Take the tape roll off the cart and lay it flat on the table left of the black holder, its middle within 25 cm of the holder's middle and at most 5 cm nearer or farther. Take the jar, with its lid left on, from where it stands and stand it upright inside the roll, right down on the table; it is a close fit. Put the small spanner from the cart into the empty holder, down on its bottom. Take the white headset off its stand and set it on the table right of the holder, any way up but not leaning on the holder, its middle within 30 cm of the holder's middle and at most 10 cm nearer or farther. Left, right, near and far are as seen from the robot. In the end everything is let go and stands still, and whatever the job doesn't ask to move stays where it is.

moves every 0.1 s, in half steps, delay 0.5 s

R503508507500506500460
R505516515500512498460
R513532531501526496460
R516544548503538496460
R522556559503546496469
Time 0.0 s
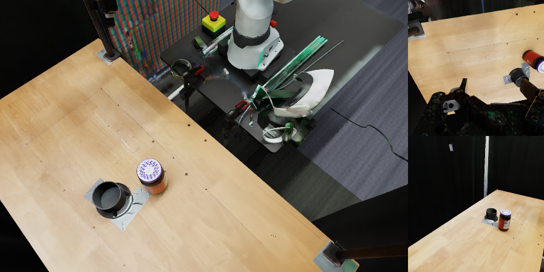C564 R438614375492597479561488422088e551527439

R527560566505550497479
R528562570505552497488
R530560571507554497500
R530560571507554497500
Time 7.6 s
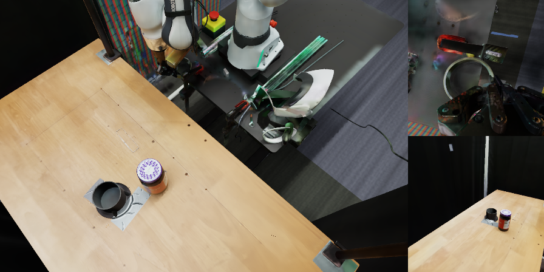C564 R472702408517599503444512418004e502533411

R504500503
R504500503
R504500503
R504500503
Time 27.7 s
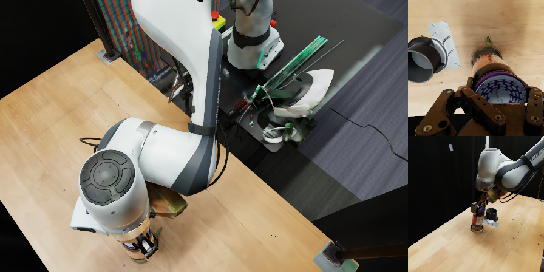C564 R461670259490599487569498427071e506554367

R496502499
hold
hold
hold
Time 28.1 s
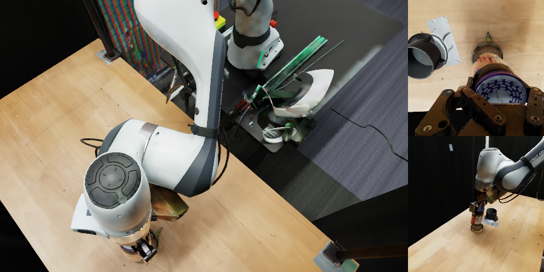C564 R461669257486598487568500426071e506554366

hold
hold
R507506505
R511512508
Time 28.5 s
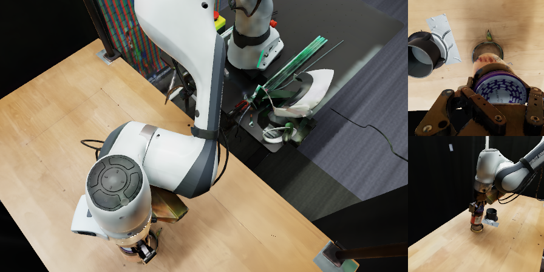C564 R460670257485598487568500426071e506555366

R516518513
R521524518
R524528523
R524528525
R522526524
R522524526
R514522521502502498490
R509520518505502497490
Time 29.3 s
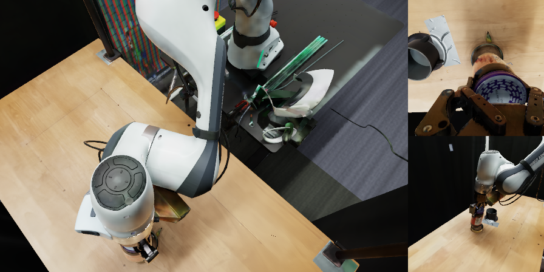C564 R461673257485598486568500427071e506555365

R501514508510500490490
R494510501515500483490
R489508494520500477490
R488508486522498471490
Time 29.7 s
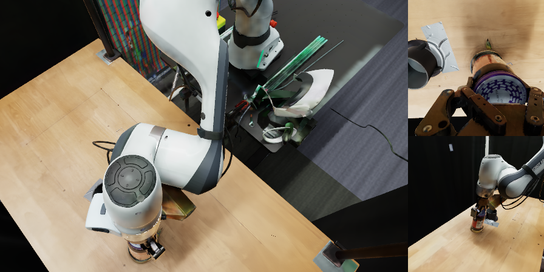C564 R464676259485598486568500427071e507555365

R493510482517498475490
R499514484512496478490
R506520487508496481490
R512522492505496485490
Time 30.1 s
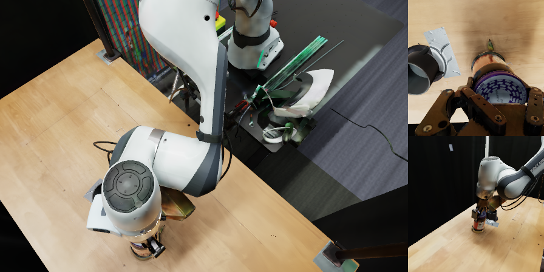C564 R463678261488599492567502425071e505558364

R515516495503496486490
R516510499502496488490
R518510501502496488490
R520510504502496488490
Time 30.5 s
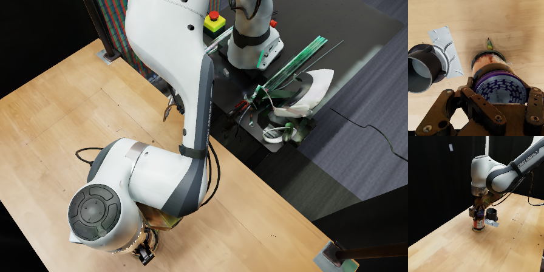C564 R460679259494600499566503425071e503563361

R520510504502496488490
R519510506502496488490
R517510505502496488490
R511508506501498492490
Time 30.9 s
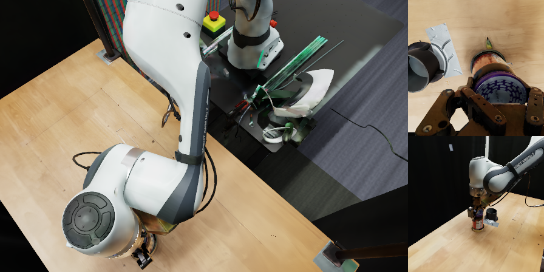C564 R459680258495600499566503425071e502565360

R507508505
R506508503
R506508503
R506508503
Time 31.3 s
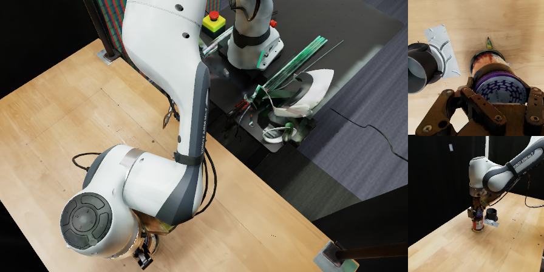C564 R461680258498600500567501426071e502566360

R506508503
R506508503
R506508503
R506508503
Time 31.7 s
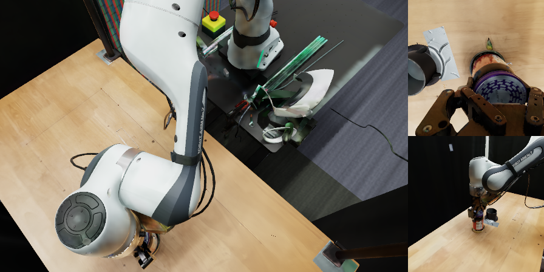C564 R461680258500600500567500426071e501566360

R506508503
R506506503
R506506503
R506504503502500498516
R506500503502500498516
R504500503500500498516
R498496500500500502511
R488470498
R486446497
R486408499
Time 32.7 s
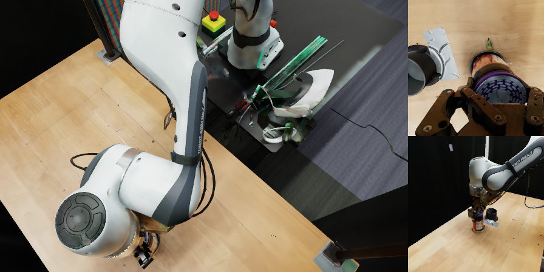C564 R462680258501600501567500426077e501566360

R487372502
R494338511502498509500
R500318520506496511500
R529328540507496516500
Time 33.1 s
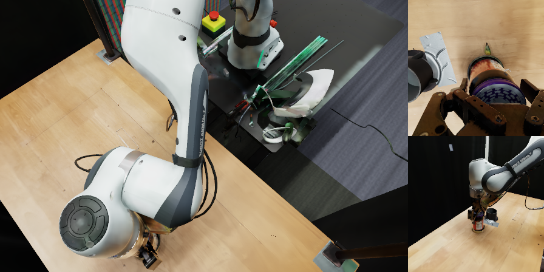C564 R464681258502600501567499426088e501566360

R555344555509496518500
R588388575511498518461
R607424593512500521461
R617450607512502523464
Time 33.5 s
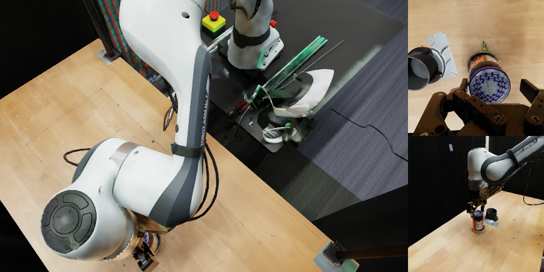C564 R464665258502600502568500426088e504560363

R615462615512502525473
R612462618510504524483
R609458616507504526492
R605458615507502526500
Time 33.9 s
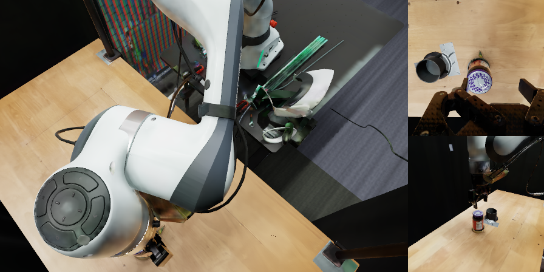C564 R477647262499600506571505430075e512549369

R605458615505502525500
R603460615505502525500
R599462614505502527500
R595464615505502527500
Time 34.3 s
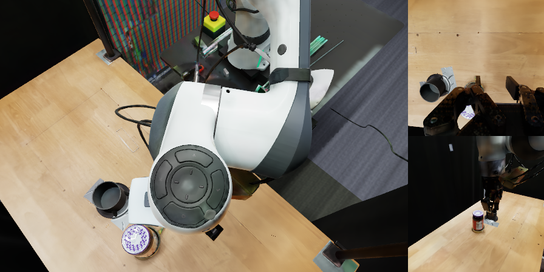C564 R499645275494599514571514431048e522539377

R593466613503502527500
R591468612503502527500
R589470612502502525500
R589472612502502525500
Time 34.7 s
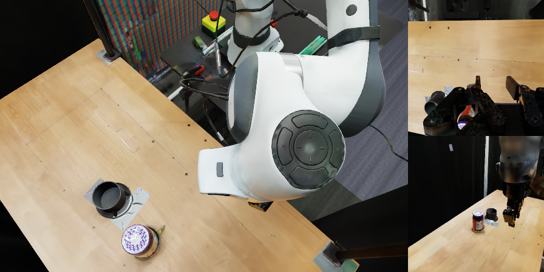C564 R521642289488597520572522434048e530532387

R589474612500504522500
R593476613500504520500
R593478613501504518500
R591482612501504518500
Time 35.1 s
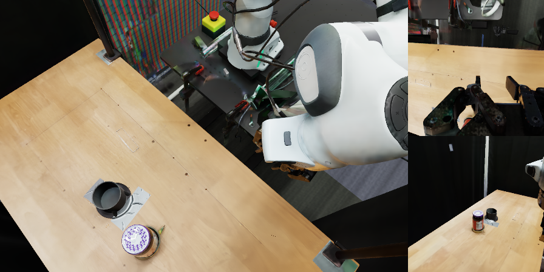C564 R540640304480595525571532438048e538528396

R590484610501506518500
R588486610501506518500
R586488607499506518500
R583490603499506516500
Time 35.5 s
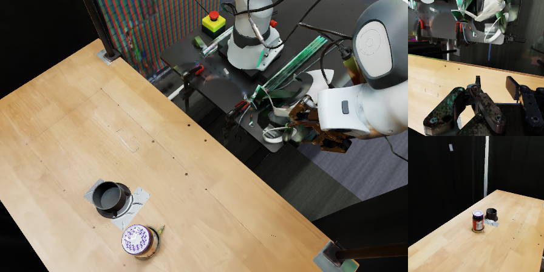C564 R559638320473592529570540441048e543526403

R580490598499504516500
R559490576497506516500
R539490554495506513500
R514492525494508509500
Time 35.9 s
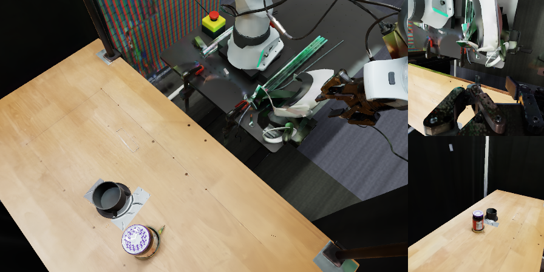C564 R577637337467588534569547445048e547526408

R497494504493508507500
R489494494493510507500
R485494491493510507500
R485494491493508505500
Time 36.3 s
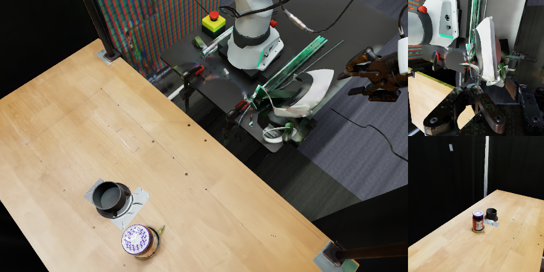C564 R591637352462585536567552448048e549526410

R488494490493508505500
R488494490493506505500
R487494492495504503500
R489494492
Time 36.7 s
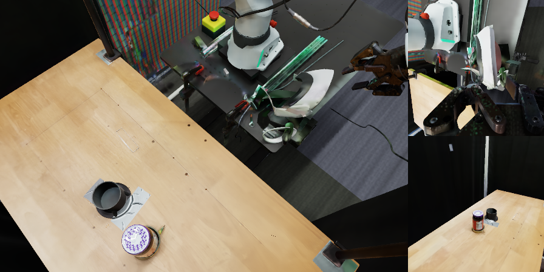C564 R592637354461585536567553448048e549526411

R491494494
R494496497
R496498497
hold
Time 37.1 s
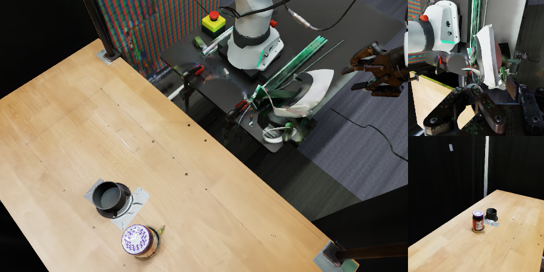C564 R591637353462585536564553444048e549526411

hold
hold
hold
hold
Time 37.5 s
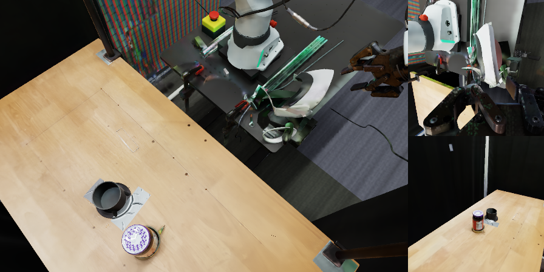C564 R591636352461585536564552444048e549526411

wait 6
R501514508500494500500
R503528517500488500500
R506554534500476500500
R508578544498466498500
R496594546498470498500
R482598541499478496500
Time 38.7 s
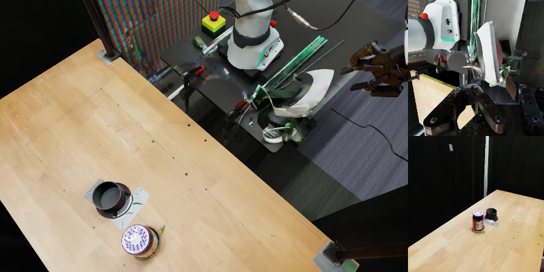C564 R590636353460585535564553444048e549526411

R470590529499488496500
R466582520499494494500
R472564511499496494500
R479552506
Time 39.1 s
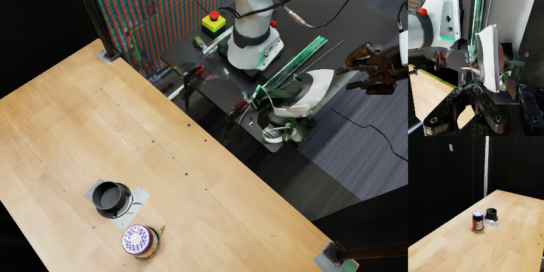C564 R591644359455584530569554452048e550526412

R486532497
R493520493
R498510489
R500508488
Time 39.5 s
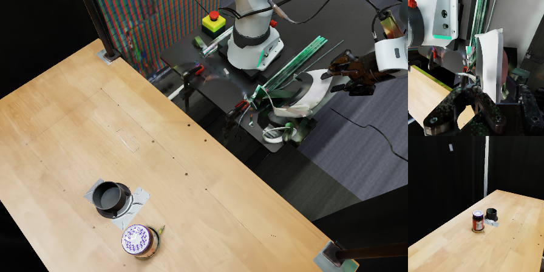C564 R587656365453584528571554455048e551526412

R500508488
R500508488
R500506490
R499504494
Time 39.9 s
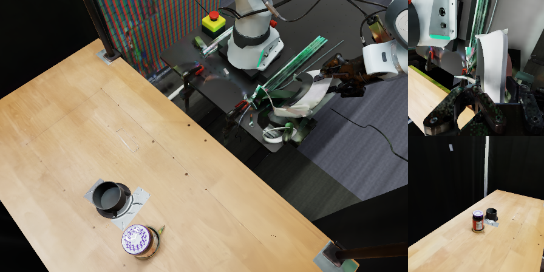C564 R585660366453584528572554456048e551526411

hold
hold
hold
hold
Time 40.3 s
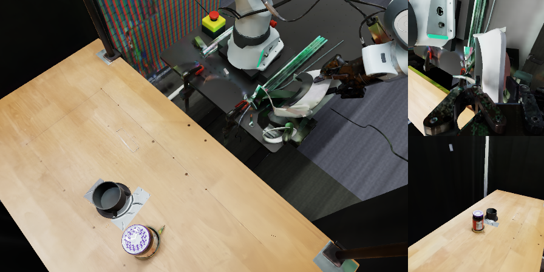C564 R585660365455585527572553455048e551526411

R502500500500500500460
R502500500500500500460
R500500500500500500460
R500500502502500502465
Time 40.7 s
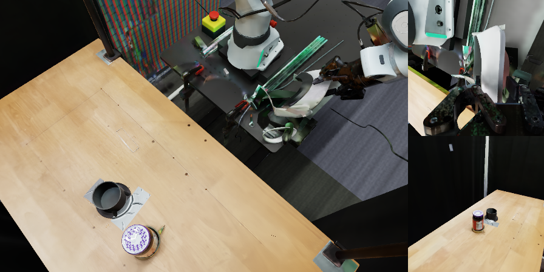C564 R585661364455585527573552455048e550526411

R500500502502500502466
R500500502502500502466
hold
hold
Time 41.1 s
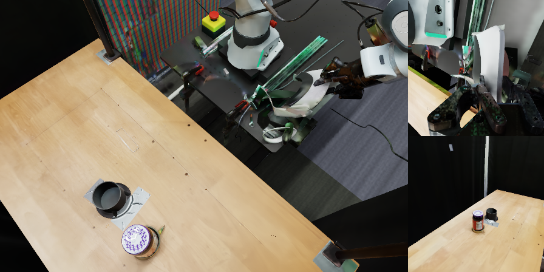C564 R585661364456585527573552455035e550526411

hold
hold
hold
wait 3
R500484502
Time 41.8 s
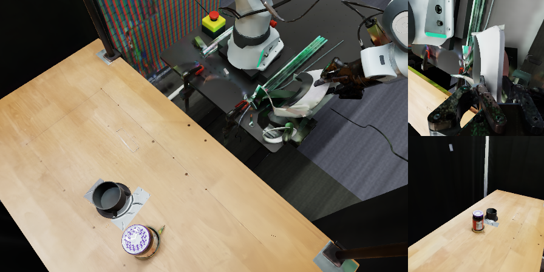C564 R585661364455585527573552456035e550526411

R500468502
R500442502
R502414500
R506376499
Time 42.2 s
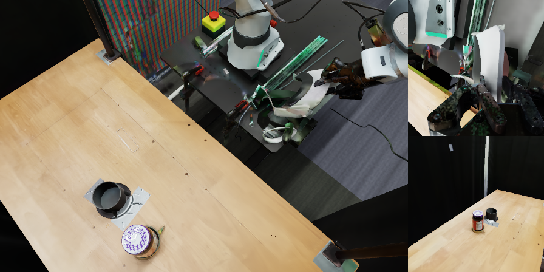C564 R585661364455585527573553457035e551526410

R509346498497500495490
R507328497495500493490
R506320499496498491490
R504326499496498491490
R504336499498498491490
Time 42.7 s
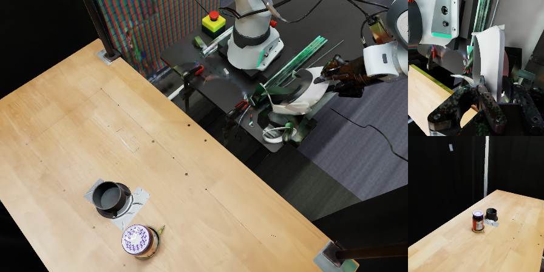C564 R584655364453583529571556456035e550526414

R506368501498498491490
R508396503500498490490
R511432506502498490490
R511454508502498490490
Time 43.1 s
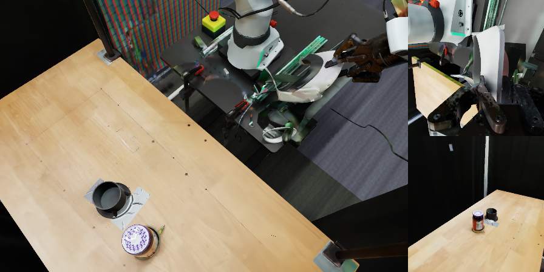C564 R583634363452583528570556455035e549525426

R512468510502498490490
R512472510502498490490
R512472510502498490490
R512472510501498492490
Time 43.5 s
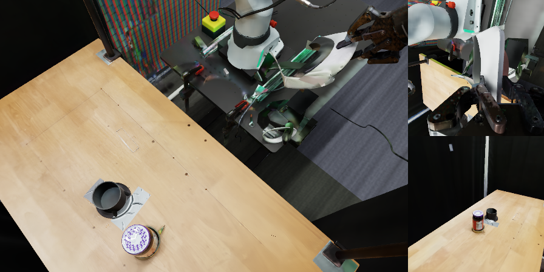C564 R582619361452583527570555454035e548526433

R509474508501498492490
R507480505
R503488505
hold
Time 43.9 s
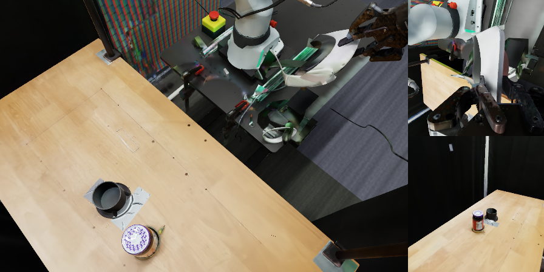C564 R583619361453584528570555455035e548526433

hold
R498506500
R498506500
R498506500
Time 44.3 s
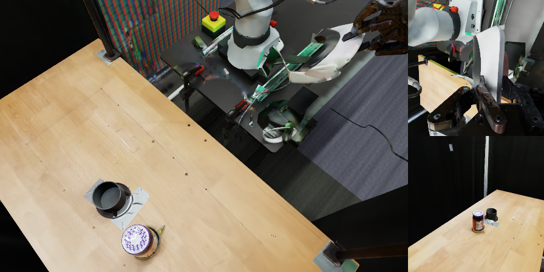C564 R584615362455585528572553456035e547526435

R498506500
R500506500
R500506498
R500504498
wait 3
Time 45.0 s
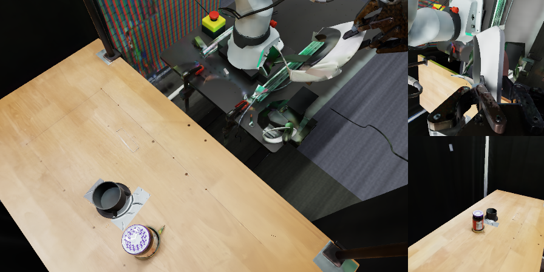C564 R584615363455585528573552456035e547526436

hold
R486500485498498502490
R473500473
R439500446499496506490
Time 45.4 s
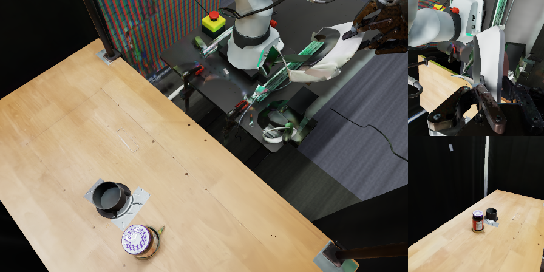C564 R584615363455585528573553456035e547526435

R409502420501492508490
R384504399502490511490
R376506390504490511490
R374506389504490511490
R376504390506488511490
R376502392504488511490
R375500394504488511490
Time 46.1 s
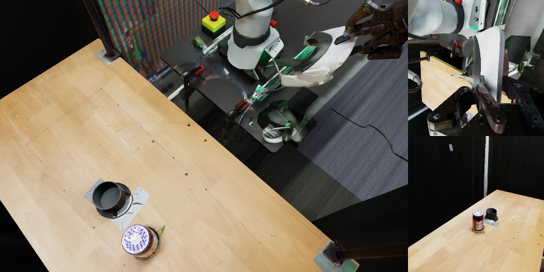C564 R574615355453584528572555457035e547525433

R372500399504488511490
R367502404506486511490
R361504413506486511490
R358508421506486511490
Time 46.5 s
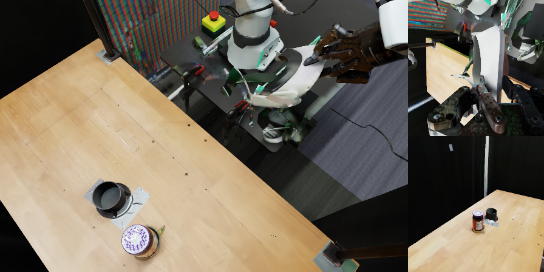C564 R554616340447580528570560461035e546525425

R354510432504486513490
R352512440504484513490
R350514452506484513490
R348516462506484513490
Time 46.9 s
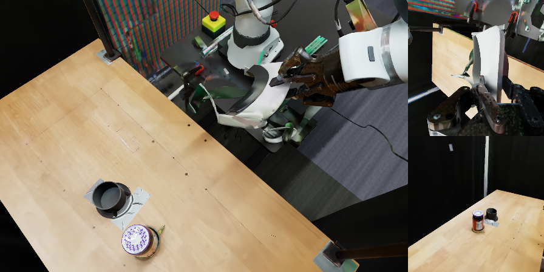C564 R536617329443577528568564464035e545525418

R346520476506484513490
R344524484506482513490
R346526496506482513490
R347526504506482513490
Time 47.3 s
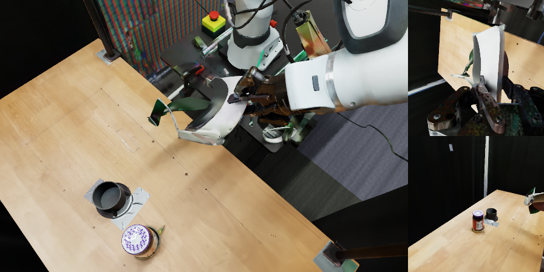C564 R511620319437573527566569469035e541525411

R350526511506482513490
R351528513506482511490
R351528515506482511490
R351528515504484511490
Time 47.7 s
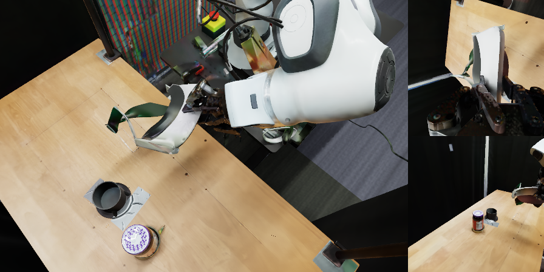C564 R487624317431568527563573474035e538525407

R353534514506482511490
R355540512506482511490
R370560509506482511490
R383578507504484509490
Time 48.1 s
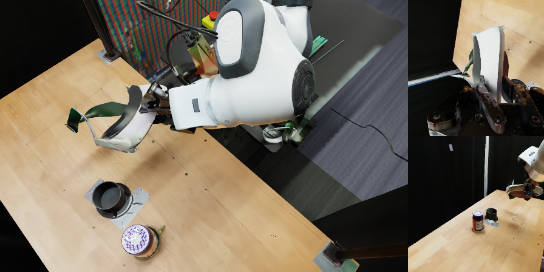C564 R463629320426563525559578478035e533526404

R407600499501488506490
R424616492497492504490
R446628486495494503490
R459636482496494501490
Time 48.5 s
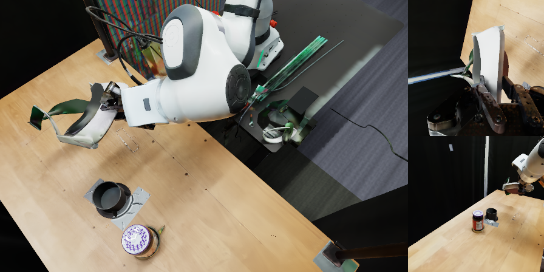C564 R440634325422558523556582484035e527528400

R469642480496494501490
R475642481496494501490
R479622480496496501490
R483600481494496499490
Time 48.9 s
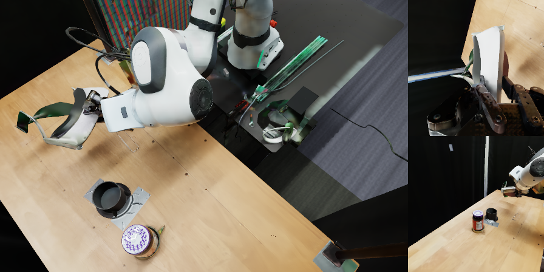C564 R427650329420556522554583487035e518533392

R488574479494496499490
R490554478494494499490
R493540480494494501490
R497536481494496499490
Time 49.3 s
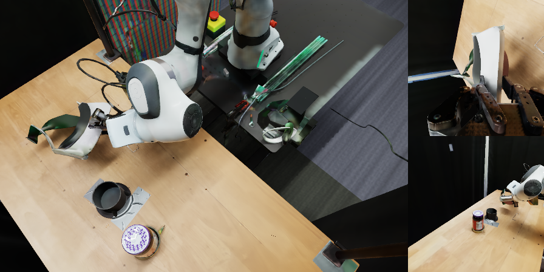C564 R424670330419555522554584488035e510541381

R499526484494496499490
R501518484494496499490
R501510486494496499490
R503504486494494499490
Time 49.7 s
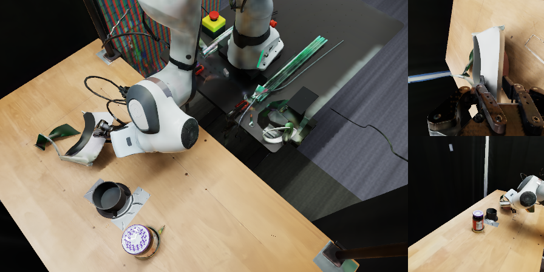C564 R422680330419555522554584488035e505547375

R503502486494494499490
R504502489494494499490
R503502492
R503502496
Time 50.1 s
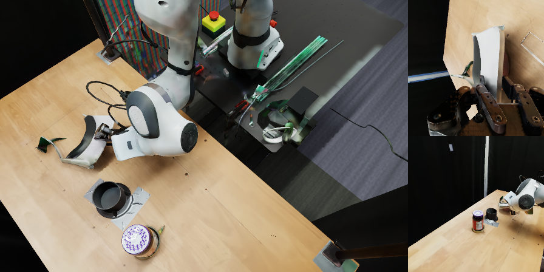C564 R422683329419555523553584488035e504549373

hold
R504500503
R504500503
R504500503
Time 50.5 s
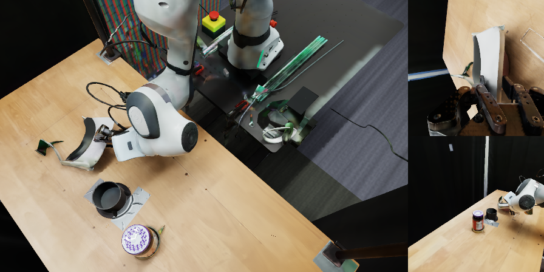C564 R421683327419555520554583487035e504549373

R506500503
R506500503
R506500503
R506500503
